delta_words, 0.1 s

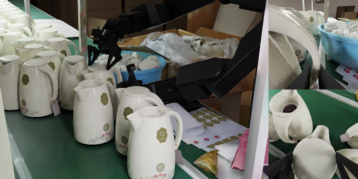R -133 441 1431, -35 75 -56, -84 1 54, 82. L -62 550 1495, -60 9 79, 80 1 60, 13. Camera 664, 0 35 94, 100 0 0

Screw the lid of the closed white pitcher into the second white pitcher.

R left 8 up 1 away 13 tipaway 2 ccw 8 close 40 L left 3 up 1 near 2 ccw 1 close 7
